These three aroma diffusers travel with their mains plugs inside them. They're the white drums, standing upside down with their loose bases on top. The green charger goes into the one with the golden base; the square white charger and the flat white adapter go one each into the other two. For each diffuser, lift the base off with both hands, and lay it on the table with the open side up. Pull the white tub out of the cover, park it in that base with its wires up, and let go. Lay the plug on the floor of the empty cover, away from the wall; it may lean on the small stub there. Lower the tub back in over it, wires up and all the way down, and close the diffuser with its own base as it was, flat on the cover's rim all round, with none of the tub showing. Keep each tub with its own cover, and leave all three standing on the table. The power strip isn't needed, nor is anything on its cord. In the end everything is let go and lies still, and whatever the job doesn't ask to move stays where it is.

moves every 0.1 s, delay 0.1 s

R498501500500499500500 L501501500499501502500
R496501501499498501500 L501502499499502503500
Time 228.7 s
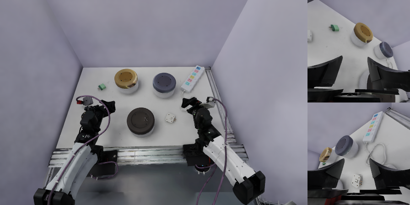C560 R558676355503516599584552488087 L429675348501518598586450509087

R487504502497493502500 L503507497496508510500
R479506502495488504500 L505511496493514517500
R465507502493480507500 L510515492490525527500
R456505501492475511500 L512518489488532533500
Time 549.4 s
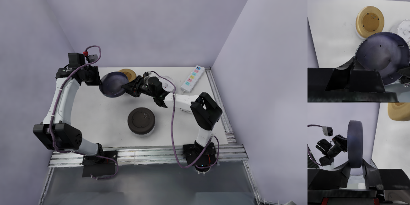C560 R455654363409507541509600502036 L421655372512575565599489494004

hold
L500502499499500500513
L500501499499500500513
L500501499500500500510
hold
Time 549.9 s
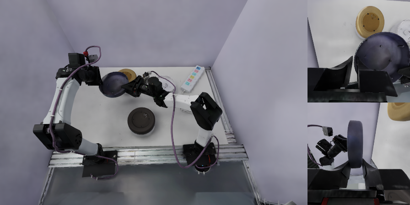C560 R455654363409507541509600502036 L421656372512575565599489494016

hold
hold
L500496499500500500511
L499493498500500500511
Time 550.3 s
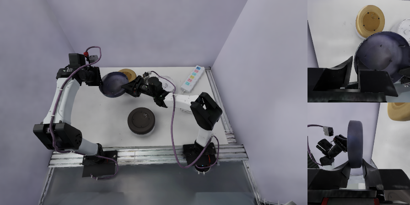C560 R455654363409507541509600502036 L421656372512576564599489494018

L498483495500500500510
L497472491
R501501500 L497463488
R501500500501500499490 L497463485
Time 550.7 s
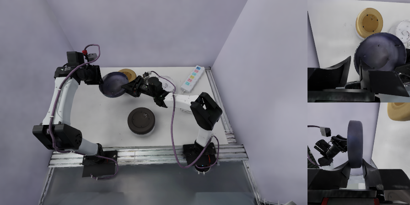C560 R456654363409507541509600502036 L421651372512574566599489494029

R505500502507501497490 L500477485496500498500
R509498503513502496490 L503490487495500496500
R518499508524504491490 L511506493493499493500
R524495510535506487490 L517512498493498491500
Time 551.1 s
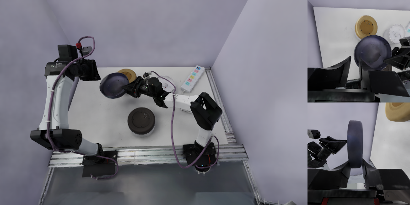C560 R456656362409509541512599505036 L421641370513571569599488493029

R533489517546509484490 L525514504494497488500
R539480522554511482490 L530518508494497486500
R542476525558512479490 L535522512494497485500
R542477527559512477490 L536522516495497484500
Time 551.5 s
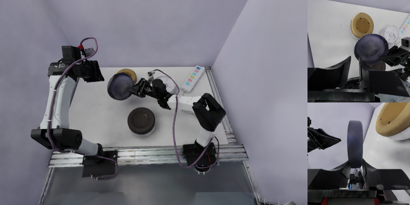C560 R464661365412509547529588536036 L427644369519573566597478497029

R543480528558513474490 L536523518495496484500
R544482528558514471490 L537523520495496484500
R546483529556515469490 L539525520494496484500
R547482529556515467490 L540526520494496483500
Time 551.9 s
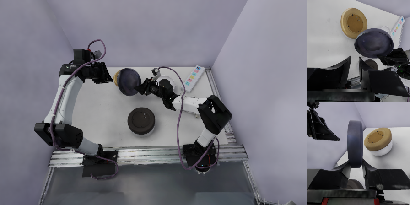C560 R475662372418504557550552569036 L437650373527572563593464501029

R549480529554515466490 L541528519493496483500
R550481529553516464490 L541529518493496484500
R550482527550516462490 L542529518493496484500
R550483526549516460490 L542530517493496484500
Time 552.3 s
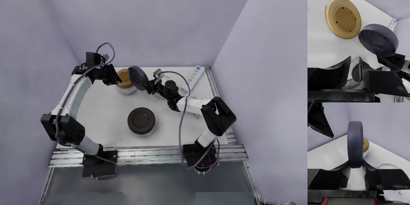C560 R488663380425501566566498575036 L448658377536572560587451507029

R551485524546516458490 L542530516492496484500
R552487523545516456490 L541530515492496485500
R551489521542515454490 L541529514492496485500
R550491519540515452490 L541529513492496485500
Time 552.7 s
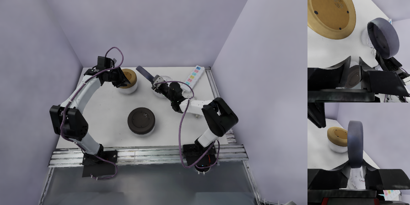C560 R501666387432502574561445557036 L460667381544571555579440513029

R549494516536514450490 L540527512493496485500
R548497514533513449490 L539526512493496485500
R543501512528511452490 L535522511494496487500
R539502511524510455490 L532519510495496488500
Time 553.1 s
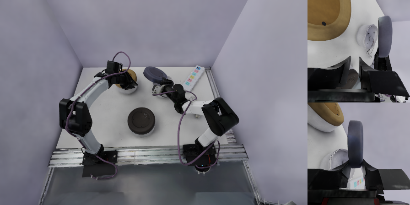C560 R514670391441507581531410530036 L471676384551568552570432521029

R529503508519507464490 L524513508497497490500
R521505506514505472490 L517510506497498492500
R514509503508504482490 L511507505498499495500
R510512501505503489490 L507506504499499497500
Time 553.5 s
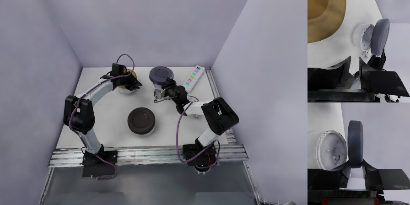C560 R521673393448512584500401514036 L477679386555565552563426525029

R509512500503503494490 L505506502
R508512500503503497490 L504507501
R507507501503503498490 L504508500
R506502502503502499490 L504508499
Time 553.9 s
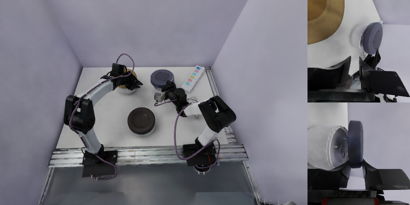C560 R523680392449516585492401514036 L477678387556564553561425525029

R505495503504502500490 L503508499
R505492503504502500490 L502507499
R505493503503502500490 L501504499
R505496503502502500490
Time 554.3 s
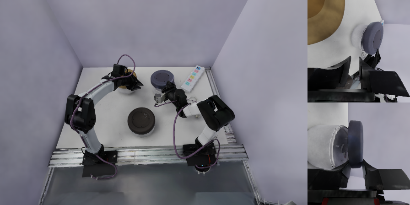C560 R523680392449516585492401513036 L478680387556564552561425526029

R505496503
R504496502
R503497502
R502498501
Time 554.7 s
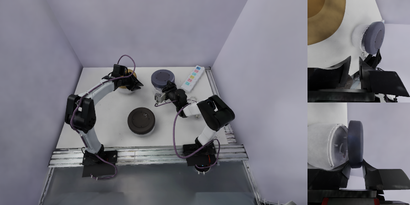C560 R524680392450515585492401512036 L478680387556565552561426526029

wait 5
R500501499
R500502499
R501505497
R503508495500500499490
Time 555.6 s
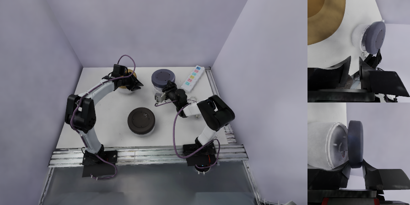C560 R524679392451514586492401511036 L478680387556565552561426526029

R503509495
R502508496
R501503498
hold
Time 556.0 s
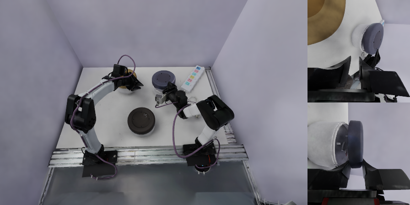C560 R525682391451515586491401512036 L478680387556565552561426526029

hold
hold
hold
hold
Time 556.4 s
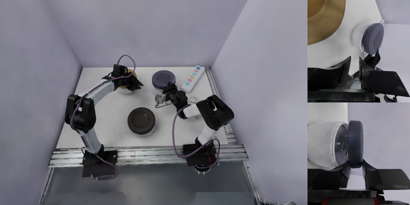C560 R525681391451514586491401511036 L478680386556565552561426526029

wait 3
R500502500
R501504499499500499490
R501506497498500499490
R502508495
R502508496497500499490
R502507496
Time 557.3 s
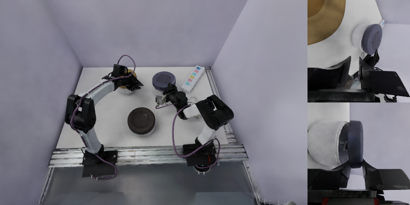C560 R526684390451516586490401513036 L478680387556565552561426526029

R500503498
R500502499
R500502499
R500502499
R500502499
hold
R500502499
hold
R500502499
R500502499
R500502499
R500502499
R500502499
R500502499
R500502499
R500502499
R500502499
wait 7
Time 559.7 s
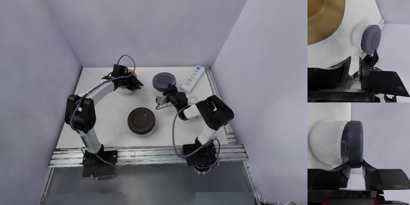C560 R526684389451517586490401514036 L478680386556564552561425526029

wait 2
R500502499
R501502498
R501502497
R502502496
R502501496
R503501496500500499509
R503500495
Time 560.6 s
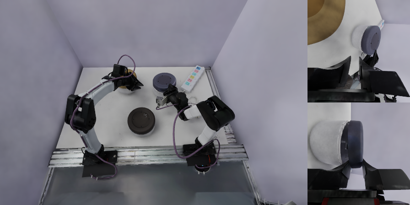C560 R526684388451517586490401514036 L478680386556564552561425526029

R503500494500500499514
R504499494500500499506
R504495494501500500506
R503487495503500501500
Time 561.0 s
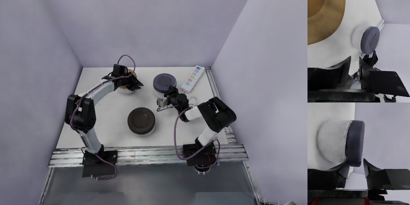C560 R528687386452521585488402518045 L478680386556564552561425526029

R504485494504500501505
R505485493503500500505
R506484490503500500508
R508484488503500500505
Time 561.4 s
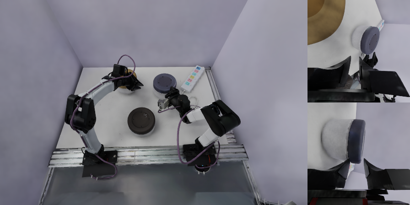C560 R530687382452524584488403520049 L478680386556564552561425526029

R509483486503500500507
R509484486
R507487490503500500505
R505489494
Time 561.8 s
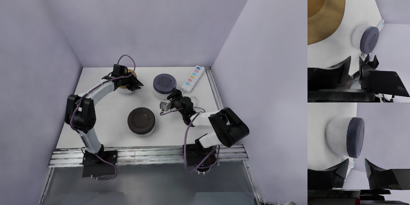C560 R533684377452524584487403521056 L478680386556564552561425526029

R502491500
R501491502
R500489504504500500500
R500488504505500501500
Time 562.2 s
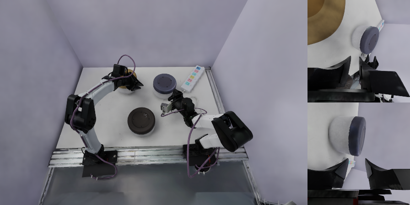C560 R534685375452526584486404523058 L478680386556564552561425526029

R499487505505500501500
R499486505505500501500
R499486505505500501500
R498486505505499501500
R498487505505499501500
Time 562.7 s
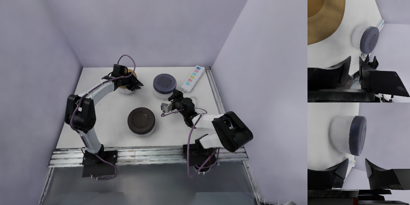C560 R534685375453527584486404523058 L478680386556564552561425526029

R498487504505499501500
R497489503504499501500
R497492502503499501500
R497494502
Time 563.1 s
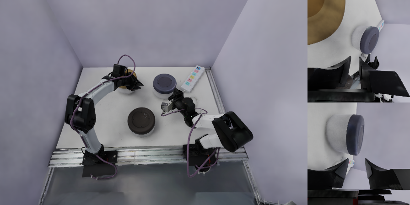C560 R535683376453524585487403520058 L478680386556564552561425526029

R498497501
hold
hold
R499502500
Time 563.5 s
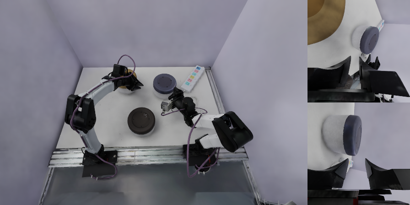C560 R534681376452522585487402518058 L478680386556564552561425526029

R500502500
R500502500
R500503500
R500502500
R500502500
R500502500
R500502500
R500503500
R501498499
R501494498500500500500
R503478494502500501500
R506463489504500502500
R509457484502500501500
R511460480498500499500
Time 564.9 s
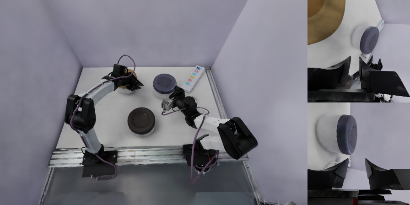C560 R535673375452516586490401513058 L478680386556564552561425526029

R511480481492500496500
R511499482488500494500
R508516487486501493500
R506523491487501494500
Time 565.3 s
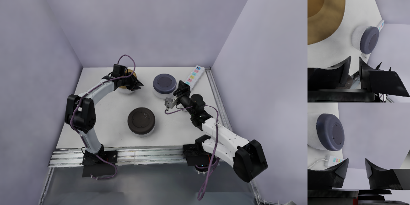C560 R537657370451511586492401509058 L478680386556564552561425526029

R504520495490501495500
R504514497493501497500
R503508498496501498500
R502504498
